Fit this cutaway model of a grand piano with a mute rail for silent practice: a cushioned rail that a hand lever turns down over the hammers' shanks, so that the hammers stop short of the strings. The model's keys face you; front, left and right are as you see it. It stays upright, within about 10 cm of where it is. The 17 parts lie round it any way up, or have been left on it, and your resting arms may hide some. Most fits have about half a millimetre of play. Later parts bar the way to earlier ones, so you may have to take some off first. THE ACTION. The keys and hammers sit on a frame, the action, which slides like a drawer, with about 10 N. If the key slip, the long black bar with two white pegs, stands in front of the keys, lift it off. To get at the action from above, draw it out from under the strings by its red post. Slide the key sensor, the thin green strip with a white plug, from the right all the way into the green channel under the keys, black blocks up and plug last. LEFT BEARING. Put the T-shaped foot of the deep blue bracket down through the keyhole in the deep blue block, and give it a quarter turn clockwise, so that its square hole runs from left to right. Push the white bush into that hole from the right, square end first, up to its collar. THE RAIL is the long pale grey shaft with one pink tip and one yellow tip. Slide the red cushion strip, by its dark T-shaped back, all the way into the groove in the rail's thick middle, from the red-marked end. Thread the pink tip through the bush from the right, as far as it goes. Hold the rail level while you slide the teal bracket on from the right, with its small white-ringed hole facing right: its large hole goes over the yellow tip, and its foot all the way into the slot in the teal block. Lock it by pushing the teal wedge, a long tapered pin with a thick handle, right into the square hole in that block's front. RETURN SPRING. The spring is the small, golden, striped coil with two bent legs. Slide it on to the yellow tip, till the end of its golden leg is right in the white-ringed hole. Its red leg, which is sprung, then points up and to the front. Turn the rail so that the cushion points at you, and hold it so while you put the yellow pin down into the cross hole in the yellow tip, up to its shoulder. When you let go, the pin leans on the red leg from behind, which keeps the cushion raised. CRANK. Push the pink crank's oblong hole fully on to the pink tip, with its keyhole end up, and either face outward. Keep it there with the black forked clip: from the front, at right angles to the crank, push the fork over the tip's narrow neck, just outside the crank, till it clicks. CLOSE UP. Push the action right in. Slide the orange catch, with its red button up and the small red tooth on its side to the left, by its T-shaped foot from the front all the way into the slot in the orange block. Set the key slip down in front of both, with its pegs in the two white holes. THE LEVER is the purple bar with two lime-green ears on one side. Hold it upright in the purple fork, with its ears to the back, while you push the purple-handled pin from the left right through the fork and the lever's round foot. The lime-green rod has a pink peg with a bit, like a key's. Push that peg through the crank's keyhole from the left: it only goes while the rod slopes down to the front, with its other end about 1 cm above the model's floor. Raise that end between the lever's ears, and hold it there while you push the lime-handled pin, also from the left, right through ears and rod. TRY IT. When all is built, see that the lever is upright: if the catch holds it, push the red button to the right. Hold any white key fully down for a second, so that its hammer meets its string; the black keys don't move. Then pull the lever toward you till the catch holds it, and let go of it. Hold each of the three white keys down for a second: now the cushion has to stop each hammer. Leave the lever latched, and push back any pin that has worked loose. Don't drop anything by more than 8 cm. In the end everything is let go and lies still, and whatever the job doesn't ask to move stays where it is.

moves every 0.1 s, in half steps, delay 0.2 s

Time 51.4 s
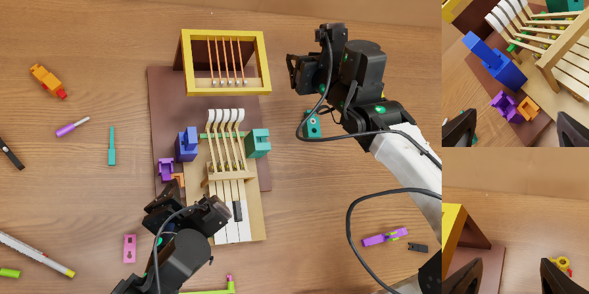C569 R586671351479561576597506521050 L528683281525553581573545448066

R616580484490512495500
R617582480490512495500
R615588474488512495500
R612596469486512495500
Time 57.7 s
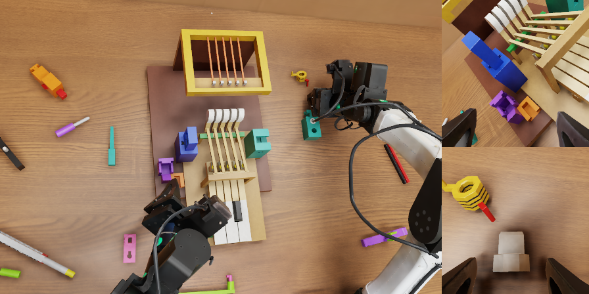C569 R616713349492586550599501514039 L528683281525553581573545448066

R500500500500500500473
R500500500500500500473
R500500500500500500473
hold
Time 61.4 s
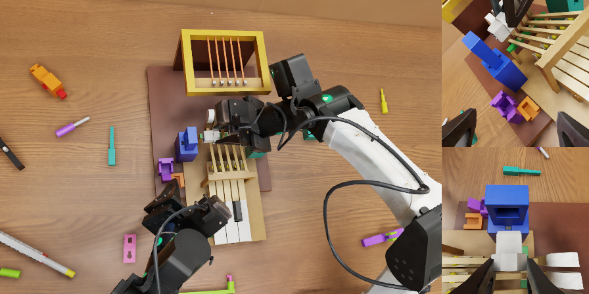C569 R542684309431572494489498599027 L528683281525553581573545448066

R494492495493500505490
R494492495495500506490
R497492494495500506490
R499494494
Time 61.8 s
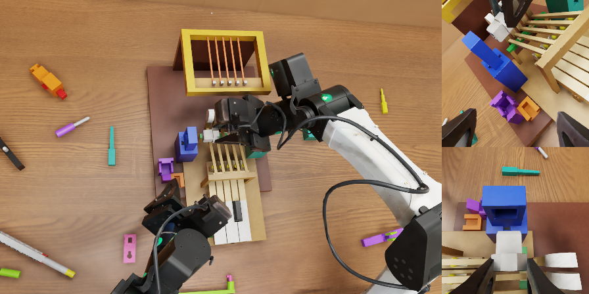C569 R542684310431572493490499599027 L528683281525553581573545448066

R499496494
R500498496
hold
hold
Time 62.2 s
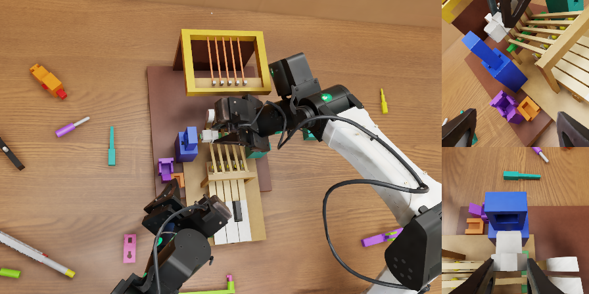C569 R541683309429570492490501599027 L528683281525553581573545448066

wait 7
R496500498
R490500497
R490500497498500500490
R484500496
R480500496498498502490
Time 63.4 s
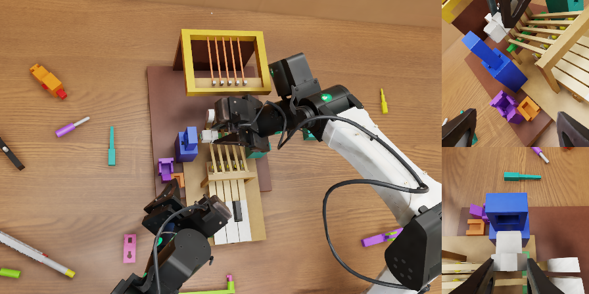C569 R541683309429570492490501599027 L528683281525553581573545448066

R480498498
R484500500
R488498503
R487498505
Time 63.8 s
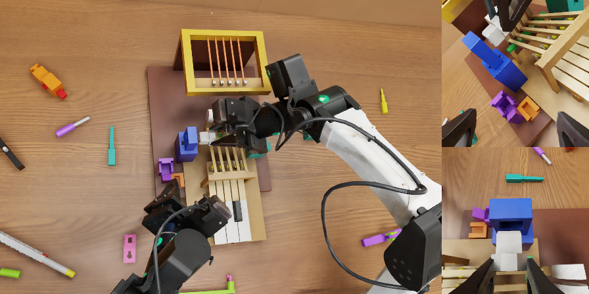C569 R540683308429570491490502599027 L528683281525553581573545448066

R488500503
R487500505
R489500505
R493500505
R496498504
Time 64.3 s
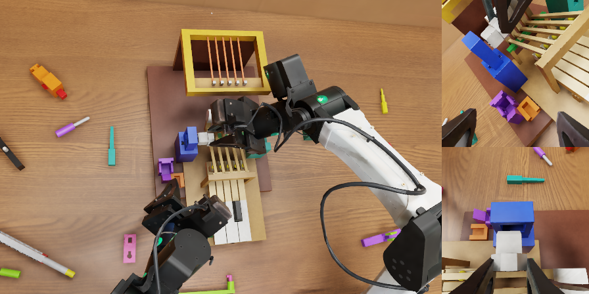C569 R539683308429570491489503599027 L528683281525553581573545448066

R498498504
hold
hold
hold
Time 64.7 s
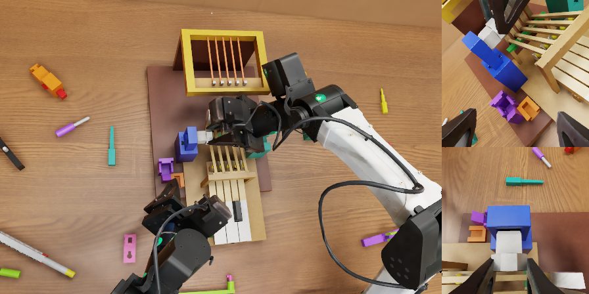C569 R538683308429569491489502599027 L528683281525553581573545448066

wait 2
R496500500
R492500499
R488500499
R486500497
R486502497
R488502499
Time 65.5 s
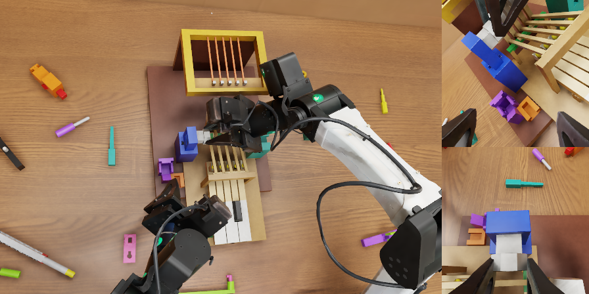C569 R537683308428569491489502599027 L528683281525553581573545448066

R492502499
R494502499
R494502499
R494502499
